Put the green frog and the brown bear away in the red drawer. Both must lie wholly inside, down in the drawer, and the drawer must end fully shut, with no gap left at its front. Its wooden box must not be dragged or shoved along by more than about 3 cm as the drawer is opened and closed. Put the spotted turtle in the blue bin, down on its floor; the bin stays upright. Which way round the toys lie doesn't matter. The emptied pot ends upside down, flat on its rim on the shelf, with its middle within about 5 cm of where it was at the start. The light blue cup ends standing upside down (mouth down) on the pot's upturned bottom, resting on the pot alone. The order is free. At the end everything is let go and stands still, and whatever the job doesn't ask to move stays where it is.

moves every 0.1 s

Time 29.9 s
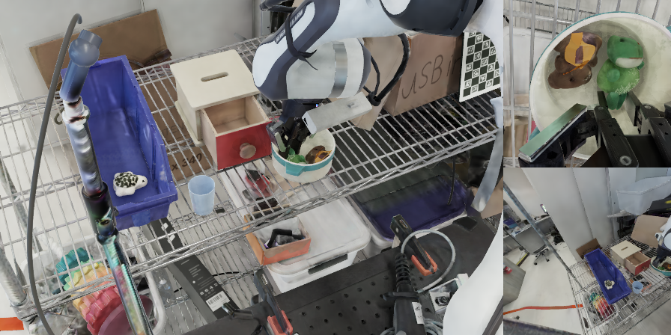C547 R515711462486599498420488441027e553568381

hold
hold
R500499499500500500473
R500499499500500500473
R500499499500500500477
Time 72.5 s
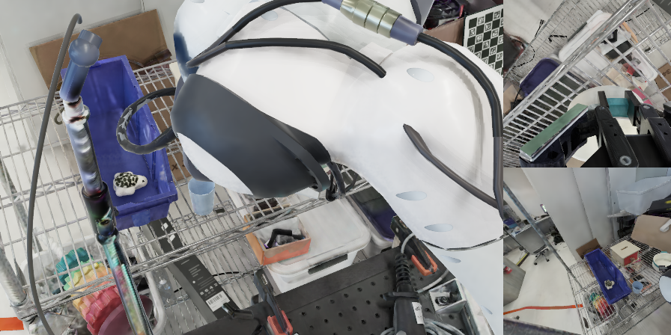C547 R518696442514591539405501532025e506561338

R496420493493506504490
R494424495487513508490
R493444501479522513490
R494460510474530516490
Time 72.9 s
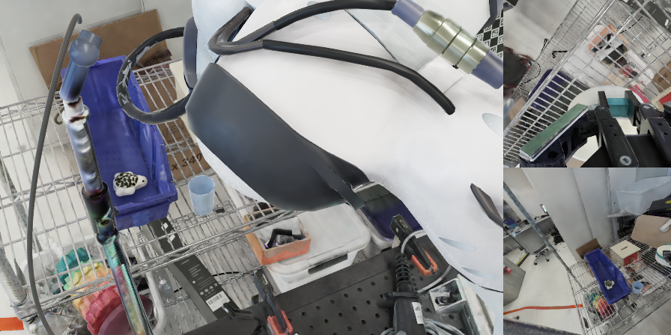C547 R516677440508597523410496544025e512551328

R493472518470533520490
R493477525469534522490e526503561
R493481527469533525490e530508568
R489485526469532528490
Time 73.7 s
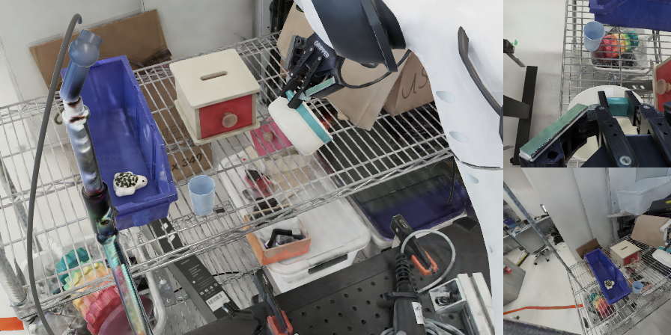C547 R512666451442579480456491590025e533553361

R488519519473522537490
R488524518475520539490
R488527516479516540490
R489528514482514541490e539563553
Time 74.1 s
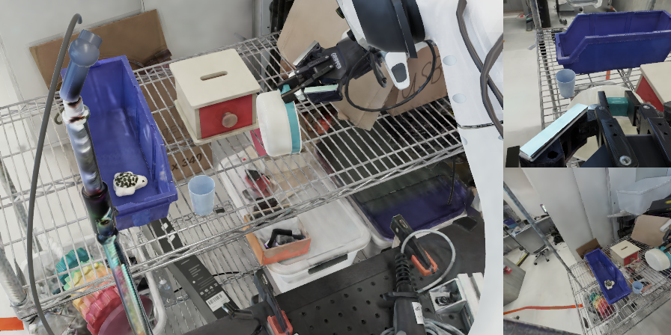C547 R509668458410542486482494598025e545564376

R491527511486510537490e536562545
R492524508489508534490
R493521505491505527490
R493519501493502520490
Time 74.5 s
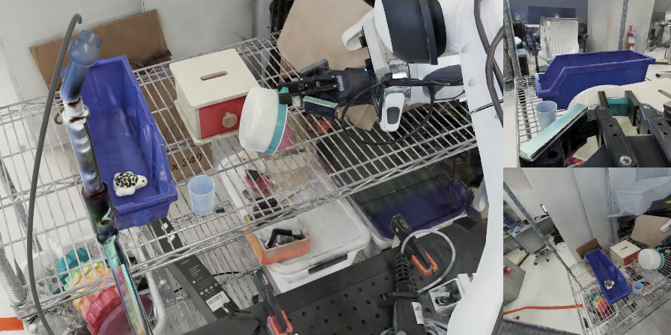C547 R509671462400508497497495600025e555576386

R493517497493499512490
R493514494493496506490
R494513492493495503490
R495512492494495502490
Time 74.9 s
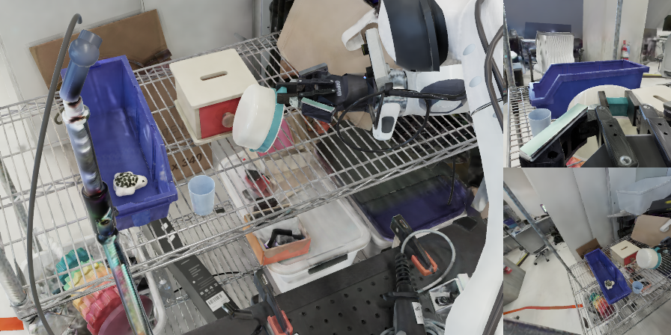C547 R508672463400501499499494600025e557581388

R496513491493495501490
R497515490493496501490
R497515490493496500490
R498512493494497500490
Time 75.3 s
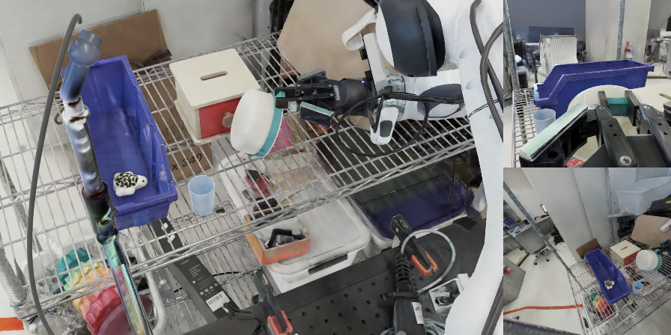C547 R507673462400499497497497600025e557583388

R498507496496497499490
R499502499
hold
R501498499
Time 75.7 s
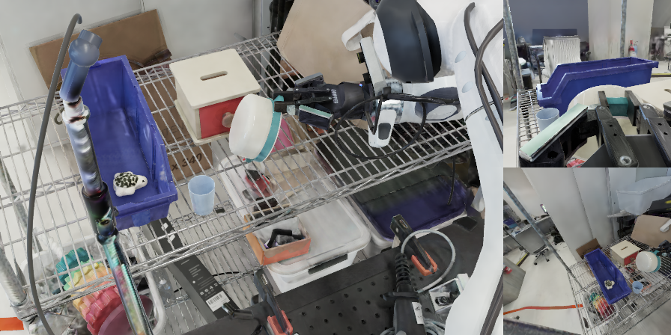C547 R507675462400499495495501600025e557585389

R501498498
R501499497
R501499497
R500499497
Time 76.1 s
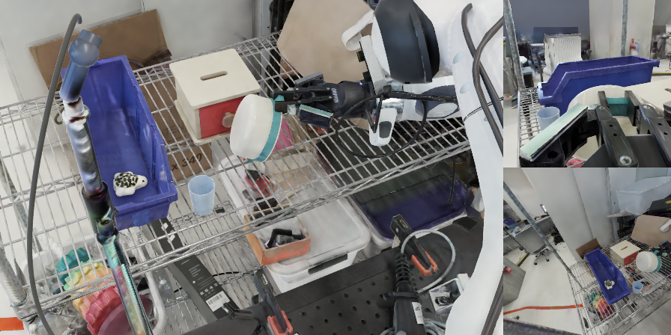C547 R507675461400500495495500600025e556585389

R500499498
R500498498
R500498499
R500498499
R503504499
R505510499
R513516500501501498490
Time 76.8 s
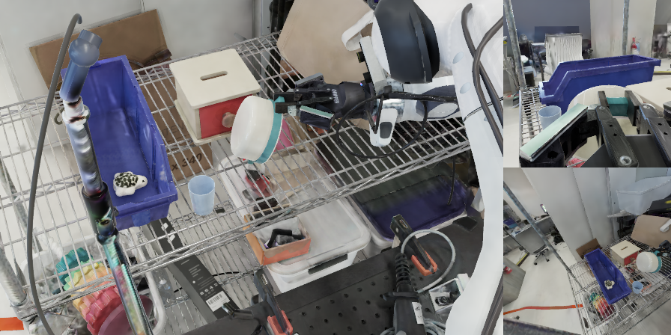C547 R507676461400500494494501600025e556585389

R520521501501501496490
R529524502502502493490
R535526503502501491490
R537528504503501489490
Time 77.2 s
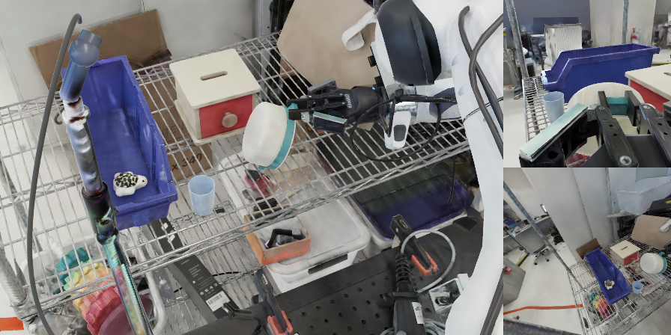C547 R514680460400506494494502600025e557586389

R538531505503501488490
R536535506503501487490
R535539507503501486490
R534544508503501485490
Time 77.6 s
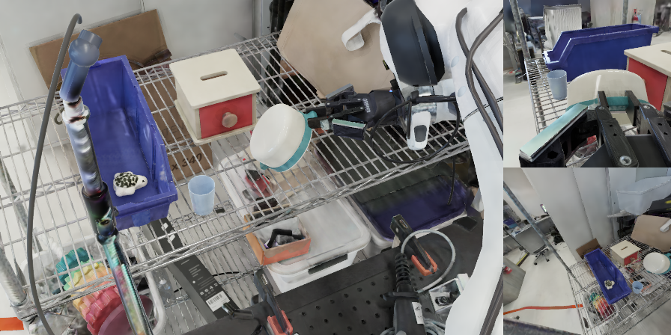C547 R523685460401515494494503600026e558586390

R533548509504501484490
R529551509504500483490
R525553509504500483490e501519505
R520555508504499483490e498520505
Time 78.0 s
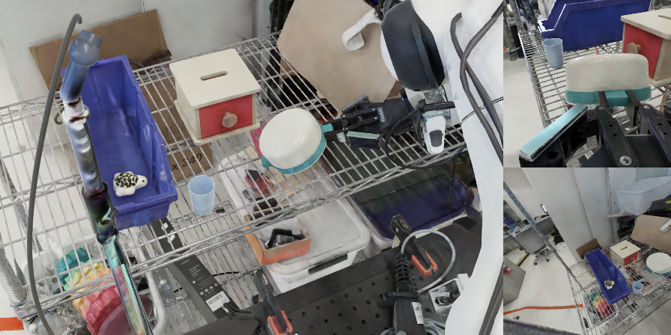C547 R532696461405531496497502600026e559588390

R515556506503498484490
R511553505503498485490
R508551504503498487490
R505539504503498490490
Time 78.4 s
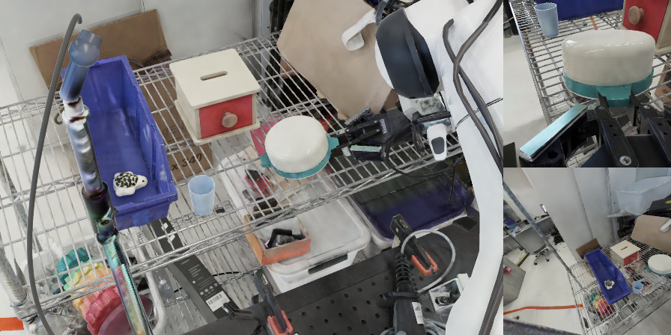C547 R536705461409541497497502600026e558590391

R503529504502498493490
R503521505502498495490
R503517505502499496490
R504516505502499497490
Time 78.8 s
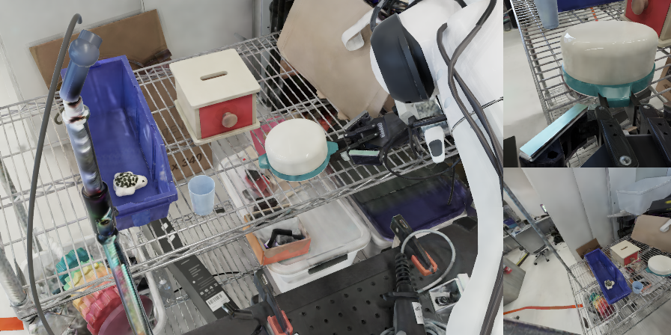C547 R535708461410544496496502600025e556591391

R504516504502499497490
R503514504502499497490
R502511503
R501506503
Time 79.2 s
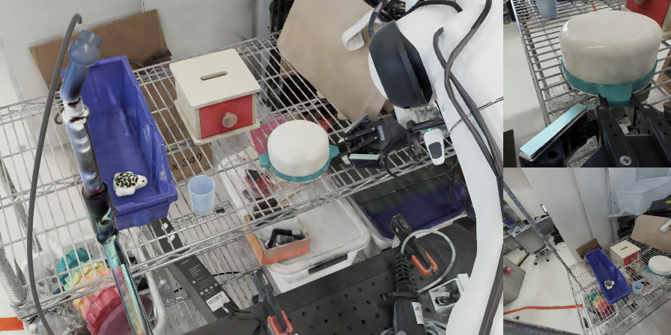C547 R536712462412547496495500600025e556594391

R500502502
hold
R499498500
R499498500
R499498500
R499498500
R499498500
R499498500
R499498500
R499498500
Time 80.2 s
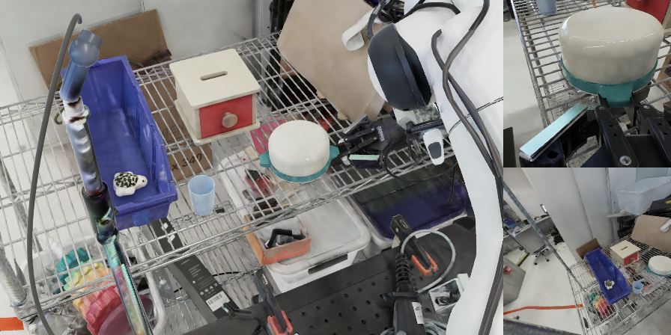C547 R536713462412547495495500600025e556594391

R499498500500501501525
R499498500500501501525
R499498500500501501525
R500498499500500501517
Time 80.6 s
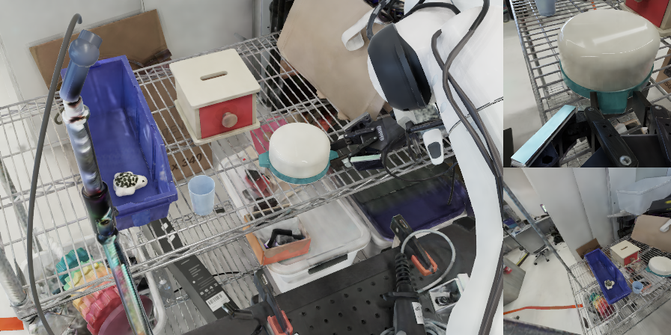C547 R536713463412547496495500600047e556594391

R500499498500500501508
R500499498
hold
hold
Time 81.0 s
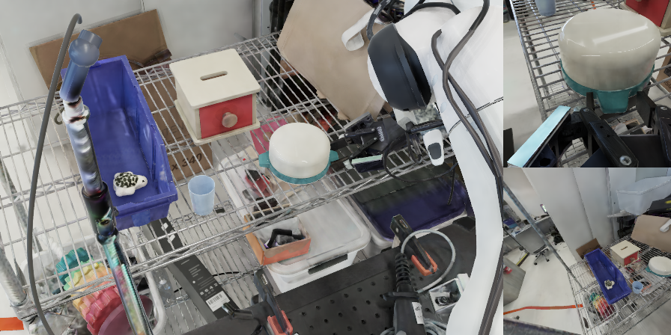C547 R536713462412547496495500600051e556594391

R500498500
R500498500
R500498500
R500498500
R510486499
R520474499
R510449494500502502500
R496428488499503504500
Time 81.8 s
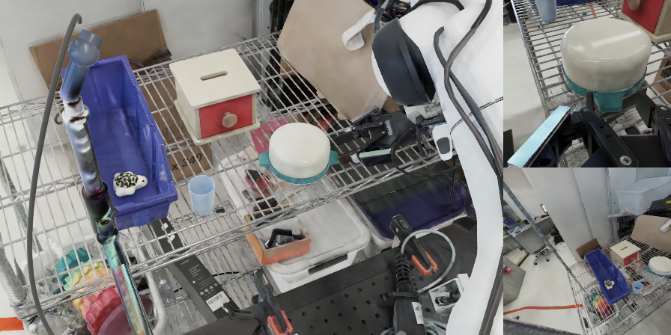C547 R539709463411546497496499600051e557593391

R475418478499504505500
R461415469498504504500
R442440456497504503526e479422460
R429464447496505503526e478434460
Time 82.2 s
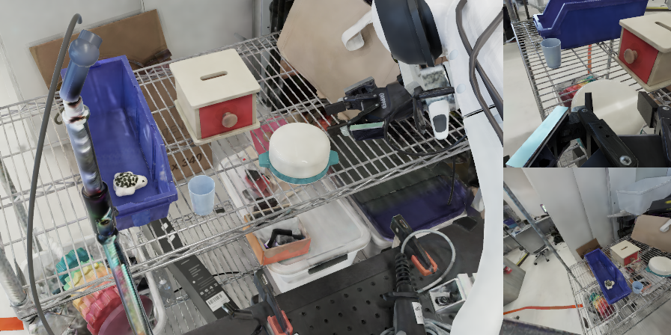C547 R529685458408538501500497600059e553573384

R423495443496506504523
R422515443498508505513
R426530447499508505500
R432538451499508505500
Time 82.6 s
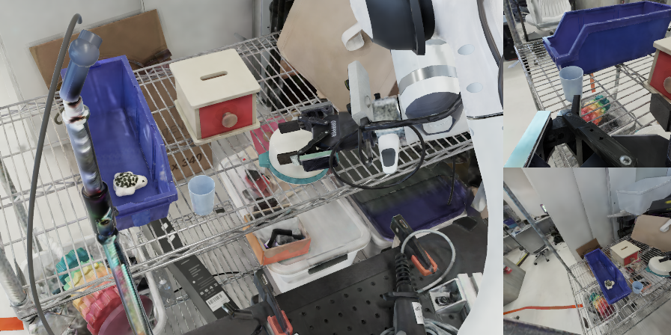C547 R504687442405531506506500600077e545565377

R441538459500507503500
R449538467500506502500
R463533477500504501500e490515505
R473528484e494514506
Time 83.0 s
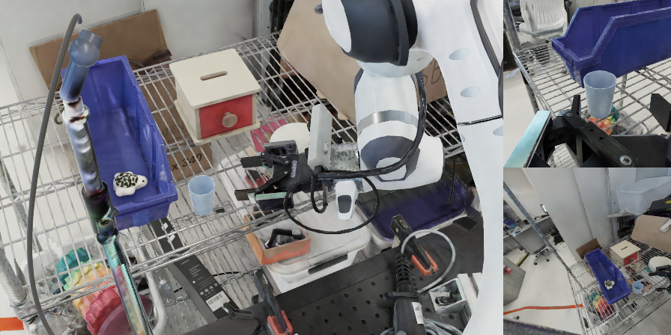C547 R488697430404526511511500599077e539568377

R486519494
R496511501
R501506505
R502505506
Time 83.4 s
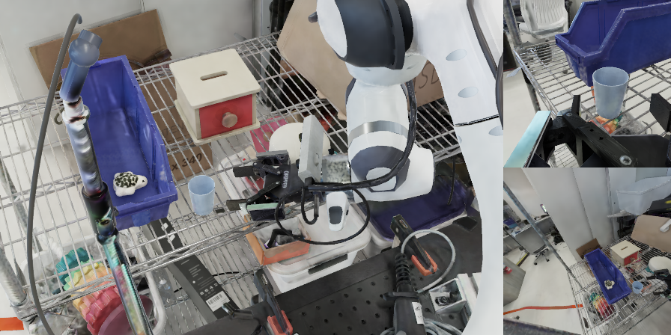C547 R485699428404526511512500599077e539570377

R501505505
R500505504
R499504504
R498503503
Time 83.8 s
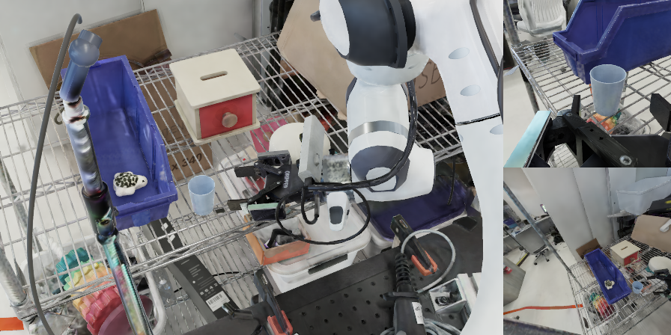C547 R486700429404527512512500599077e539570378

R499502503
R499502501
hold
hold
hold
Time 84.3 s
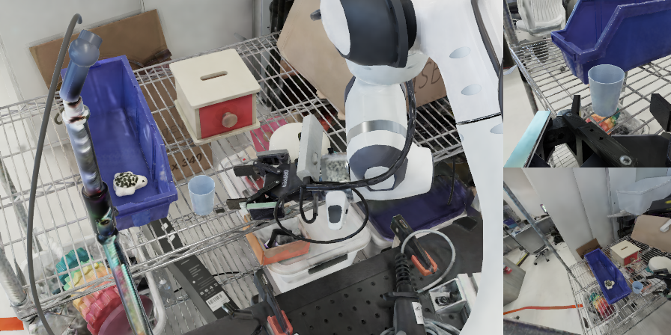C547 R485700430405527512512500599077e539570378

hold
hold
hold
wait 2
R490508499
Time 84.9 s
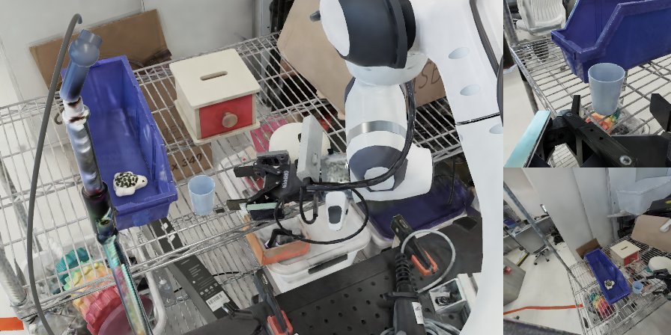C547 R485701430405527512512500599077e539571378

R480516499
R469520500
R462523502
R463520503
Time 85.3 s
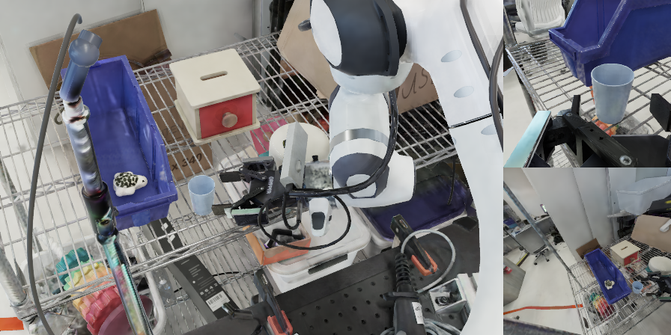C547 R479704430404526512513501599077e537574379

R467516504
R479511503
R489506503
R497504502
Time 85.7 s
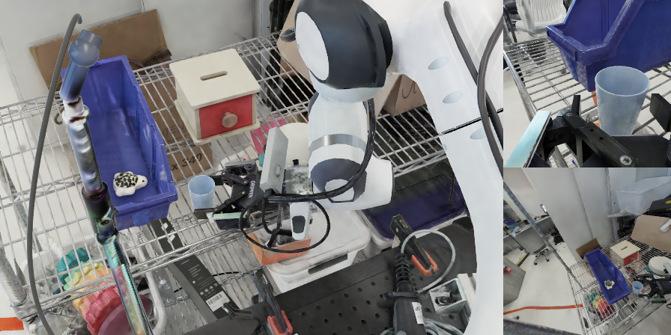C547 R470708430404526511512500599077e534577379

R500502502
R500502501
hold
hold
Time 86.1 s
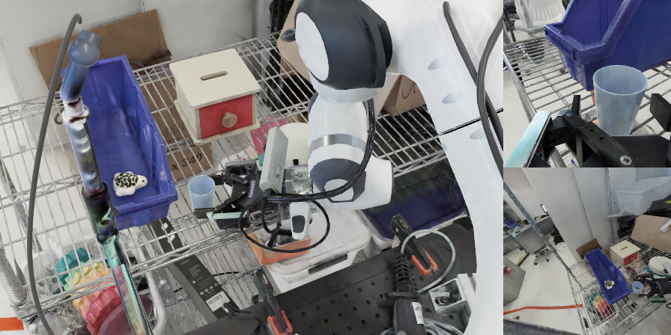C547 R470708431404527512512500599077e534578379

hold
hold
hold
hold
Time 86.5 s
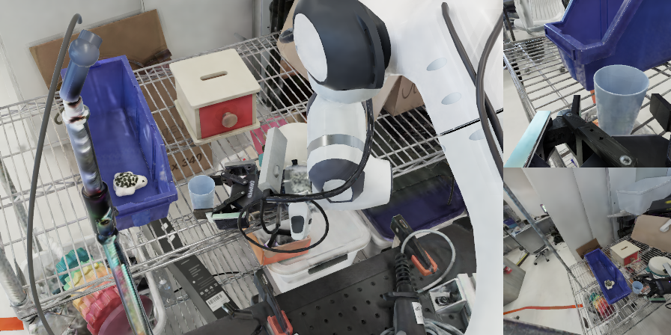C547 R470708430404527512512500599077e533578379

hold
hold
hold
hold
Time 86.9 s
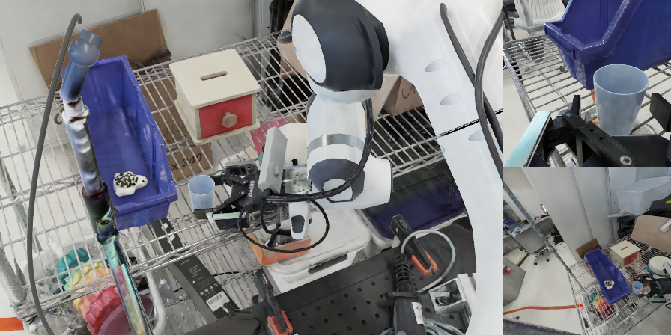C547 R470708431405527512512500599077e533578379

hold
hold
hold
R500499500500500501460
R500499500500500501460
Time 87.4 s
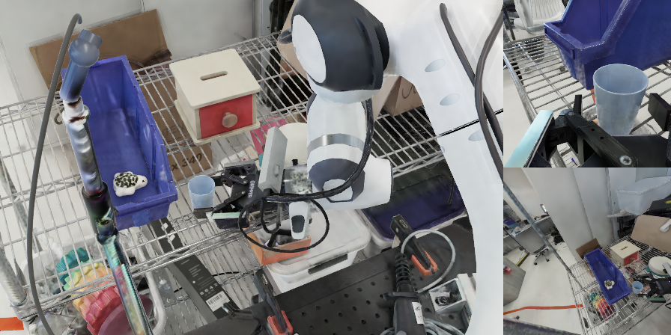C547 R470708431405527512512500599069e533578379

R500499500500500501460
R500499500500500501460
R500499500500500501460
R500499500500500501460
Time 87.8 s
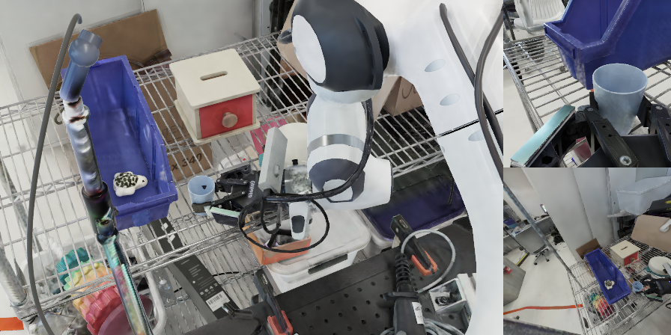C547 R470708430405527512512500599044e533578379

R500499500500500501460
R500499500500500501460
hold
hold
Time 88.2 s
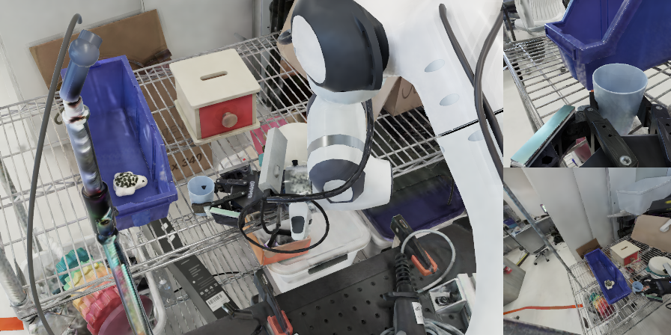C547 R470708430404527512512501599044e533578379

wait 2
R501482501
R501466501
R505449504509498498490
R511436504518495497490
